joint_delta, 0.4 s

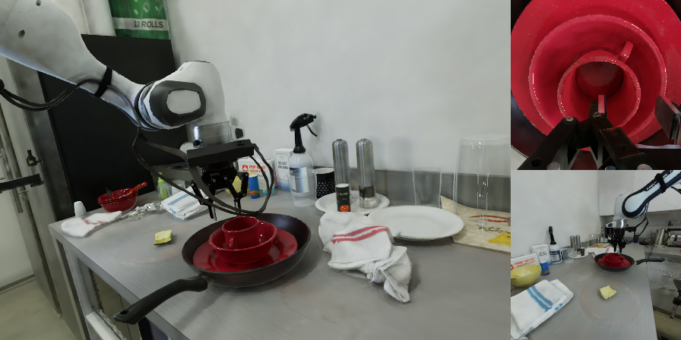R joints -2 15 -4 -109 0 125 -61, 613 -71 129, 1 -1 -100, -82 57 -1, 47. Camera 205 -622 373, 67 71 -21, 70 -70 -14

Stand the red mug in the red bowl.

R502479502518499453503499
